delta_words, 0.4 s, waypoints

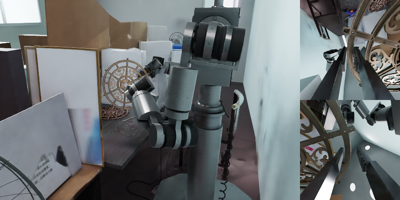R -30 256 1181, -22 -27 -94, 75 -67 1, 25. L -15 379 1133, 20 27 94, -92 -29 28, 11. Base. Camera 704, 0 34 94, 100 0 0

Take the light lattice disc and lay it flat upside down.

R left 3 down 1 cw 1 close 25 L up 1 tipleft 1 close 11 B500500500
